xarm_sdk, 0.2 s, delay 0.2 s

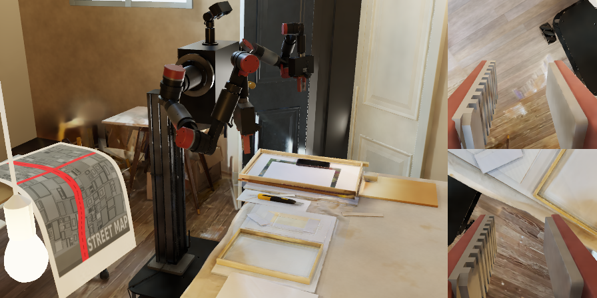R 352 -461 307, 7 5 -100, 50 -87 -1, 24. L 349 459 306, 7 -5 -100, -49 -87 0, 25. Base. Head 0 58. Camera 799 -1900 853, -32 88 -34, 94 34 0
right.set_servo_cartesian([351.6, -460.7, 307.3, -179.5, -5.0, 29.9])
right.set_gripper_position(287)
left.set_servo_cartesian([349.3, 459.1, 306.4, 179.7, -5.1, -29.5])
left.set_gripper_position(301)
base.move(0.0, 0.0, 0.0)
head.move(0.0, 58.0)

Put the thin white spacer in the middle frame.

right.set_servo_cartesian([360.2, -441.8, 283.3, -179.6, -3.8, 30.3])
right.set_gripper_position(289)
left.set_servo_cartesian([349.6, 459.1, 306.7, 179.7, -5.1, -29.5])
left.set_gripper_position(288)
base.move(0.4, 0.6, -0.1)
